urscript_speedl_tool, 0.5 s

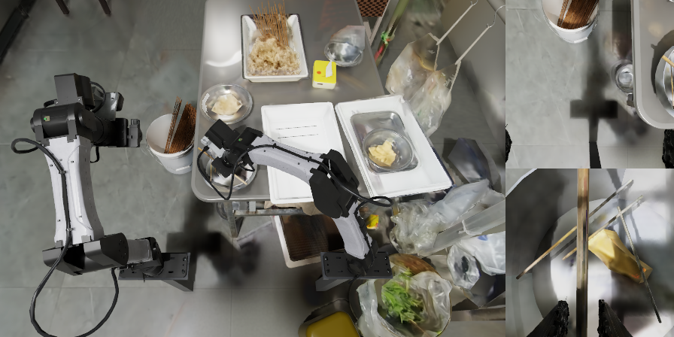R -94 864 468, -32 91 25, 63 0 77, 21. L -339 645 435, 2 88 47, 100 -2 0, 94. Camera 952, 0 88 47, 100 0 0

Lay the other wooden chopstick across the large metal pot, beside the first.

speedl(in_tool([-0.030, 0.059, -0.106, -0.01, 0.12, 0.03]), a=5) # right
rq_move(195) # right
speedl(in_tool([0.000, 0.000, 0.000, 0.00, 0.00, 0.00]), a=5) # left
rq_move(0) # left
